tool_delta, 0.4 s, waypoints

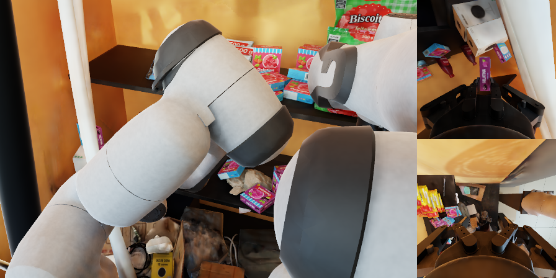R 308 493 590, 0 100 0, -35 0 -94, 85. L -221 637 925, -29 13 95, -85 -49 -19, 24. Camera 1264, 0 55 84, 100 0 0

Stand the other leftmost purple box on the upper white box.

L498494554475495480500
